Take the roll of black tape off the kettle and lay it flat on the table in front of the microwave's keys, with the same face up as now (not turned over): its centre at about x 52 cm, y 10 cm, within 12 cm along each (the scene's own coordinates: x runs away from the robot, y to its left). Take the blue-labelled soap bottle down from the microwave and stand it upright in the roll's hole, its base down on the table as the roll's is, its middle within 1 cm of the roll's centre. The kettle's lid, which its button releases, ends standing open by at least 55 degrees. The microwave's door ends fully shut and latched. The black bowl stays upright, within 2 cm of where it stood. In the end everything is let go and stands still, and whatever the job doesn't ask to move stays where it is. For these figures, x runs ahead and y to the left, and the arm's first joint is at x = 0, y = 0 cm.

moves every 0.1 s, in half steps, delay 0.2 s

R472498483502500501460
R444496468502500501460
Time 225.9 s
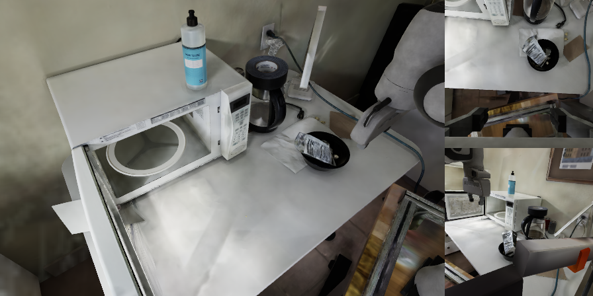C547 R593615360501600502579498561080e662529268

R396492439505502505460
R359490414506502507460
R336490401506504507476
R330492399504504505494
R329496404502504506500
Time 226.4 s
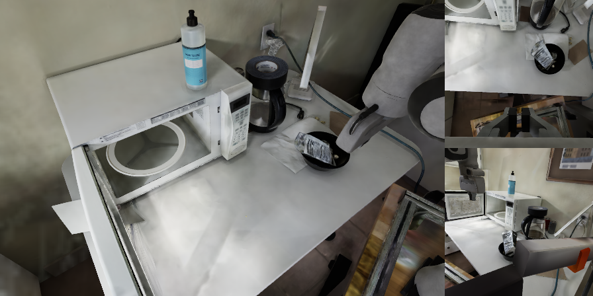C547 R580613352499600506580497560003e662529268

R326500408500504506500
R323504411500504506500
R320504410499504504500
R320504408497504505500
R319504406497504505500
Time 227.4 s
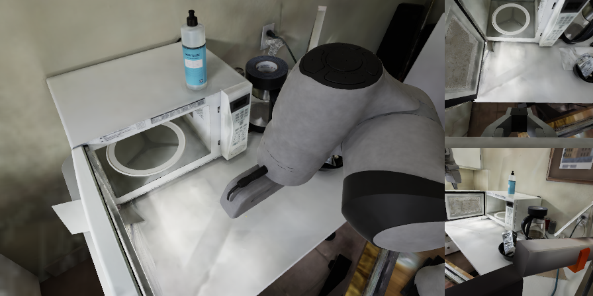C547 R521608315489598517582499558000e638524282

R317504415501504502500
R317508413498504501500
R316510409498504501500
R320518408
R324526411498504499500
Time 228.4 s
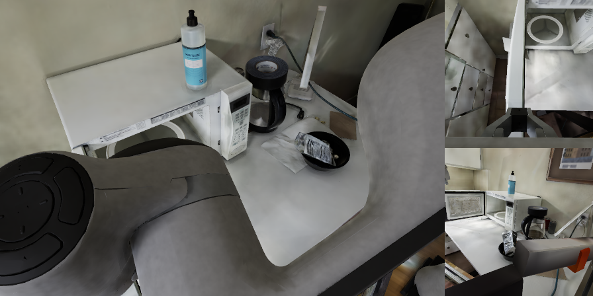C547 R463607280484596521582501557000e588545301

R444612486
R502590524
R547558549
R587524570
R619504580
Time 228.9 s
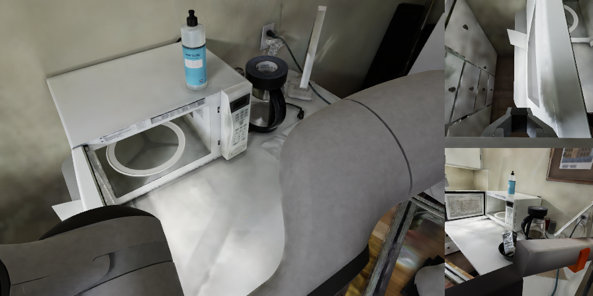C547 R452624274486597520583501556000e575560297

R646494589
R664494594
R669498603
R668502608
R656504615
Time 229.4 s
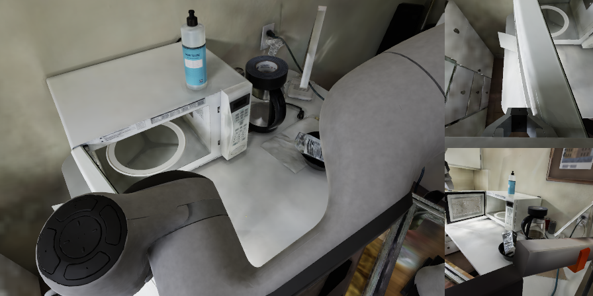C547 R466625289483596521583502555000e587546305

R647506620
R631506624
R618506630
R603504634
R590504639
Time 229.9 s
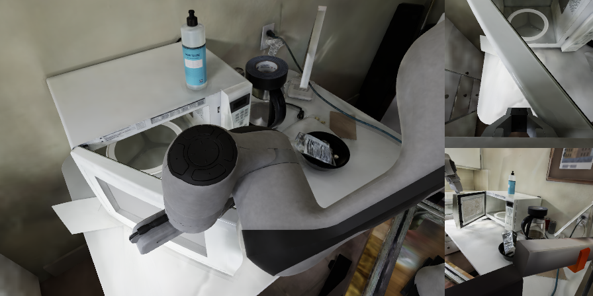C547 R489625312485596522584501555000e607532306

R574504644
R563504647
R547504649
R534504648
R518506649
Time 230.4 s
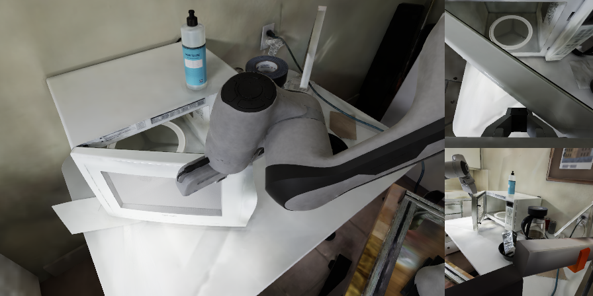C547 R502625341485596523584500554000e616529307

R501506649496496499500
R476510649494496500500
R458516652492496500500
R451520633492498500500
R450522613491498498500
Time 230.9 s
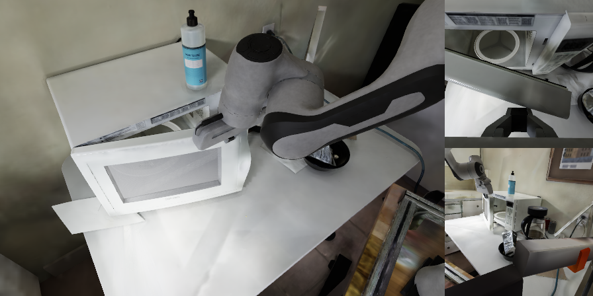C547 R507623369485596526584499554000e616530314

R451522588493498498500
R453518573493496498500
R459514563495496497500
R464510558495496497500
R469510548
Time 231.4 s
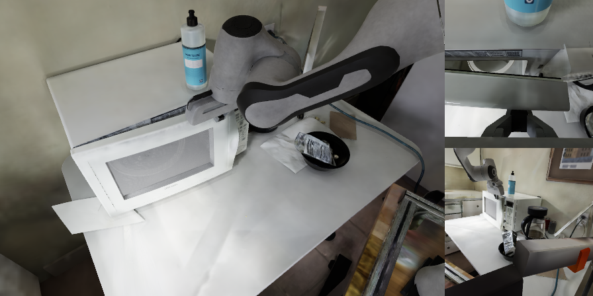C547 R501624388484596524584500554000e609537326

R472510543
R475510538
R476510533
R479510531
R481510528
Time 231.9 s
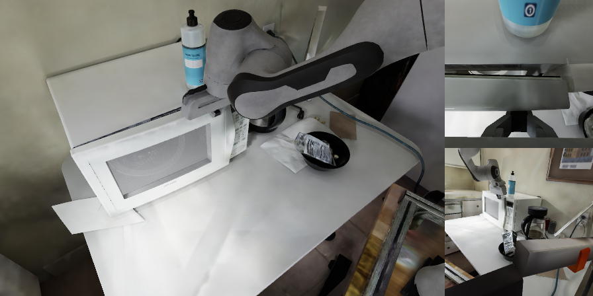C547 R498624392487597522584499554000e606540329

R482510526
R482510524
R483510523
R483510521
R486510516
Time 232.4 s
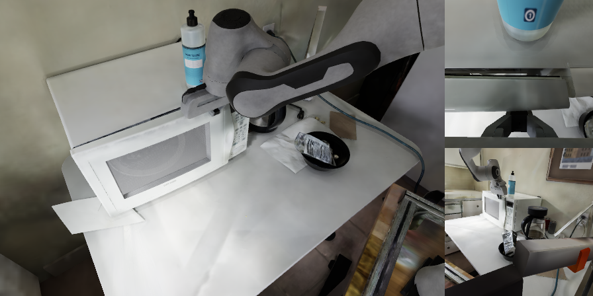C547 R498624394486597522584500554000e606541330

R487510514
R490510509
R493510504
R493510504
R493510504
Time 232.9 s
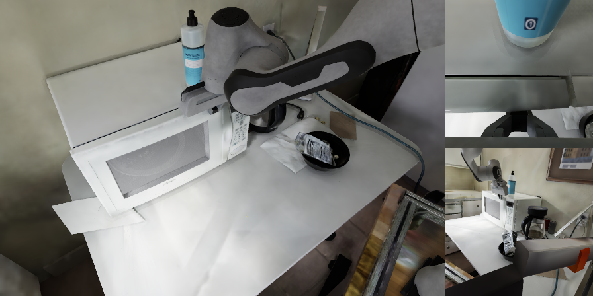C547 R497624395486597522583500555000e606542331

R493510506
R493510504
R493510504
R493510506
R493510504
R493510504
R493510504
R503504489
R514496474
R546476463498492501500
R581456453496484499500
R623436481494466493500
R658422509493454489500
R672428545492446486500
R671442565491442484500
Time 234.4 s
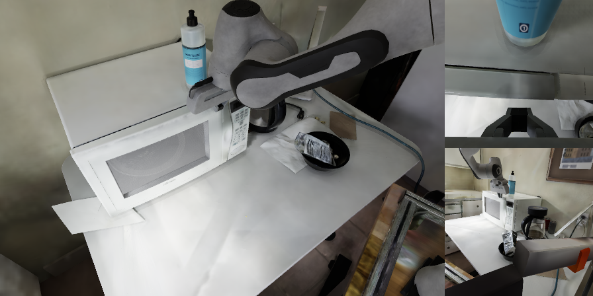C547 R503620396483597518577501564000e610539329

R649470584491438482540
R625492593491436482540
R603506605491434482540
R587512615489434484540
R578516626489434484532
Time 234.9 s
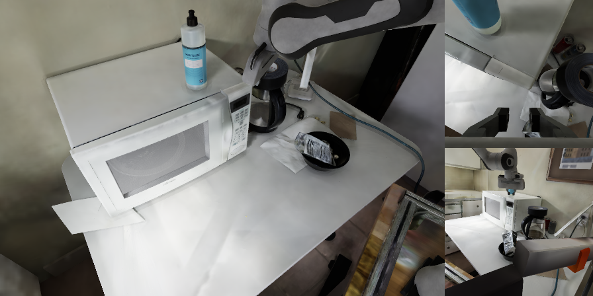C547 R532610415488599510546497589030e621534329

R576518635491434484520
R570516628493440483507
R566512619495446483507
R547506589496458486507
R532500564497468488507
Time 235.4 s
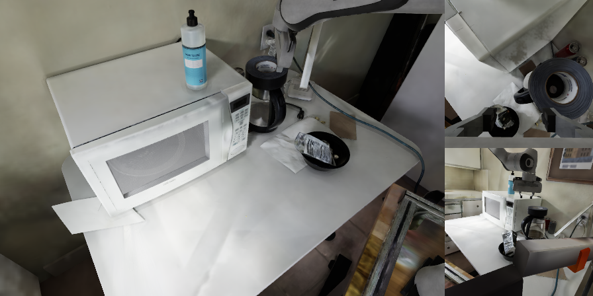C547 R548612440494600502505499600058e622543343

R515496531499482490507
R506492509500490492507
R503490495502496491507
R501488487502498491507
R502488485502498491507
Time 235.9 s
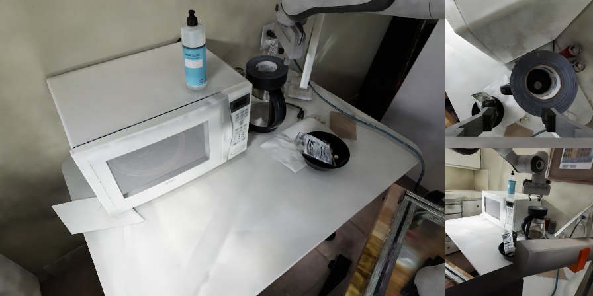C547 R554614452496600499489500599058e621552352

R502490485500498492507
R503490487500500494507
R503492489501500496507
R504492493501502498507
R505494495499504498507
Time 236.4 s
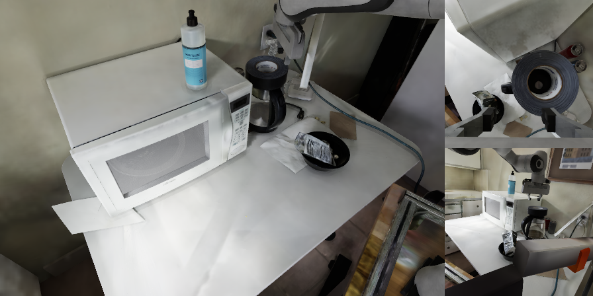C547 R553613451499600499487500599058e620552352

R505498495500504500507
R503500495500502500507
R501502498500502500507
R501504498500500500507
R501504498500500500507
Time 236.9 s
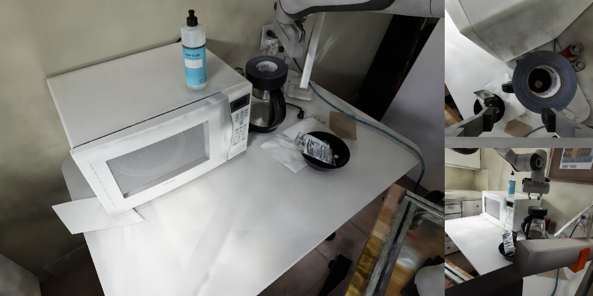C547 R553612451500600500487500599058e620551351

R501504498500500500507
R502502499500500500507
R502500501500500500507
R501498502501500502507
R501498502501500502507
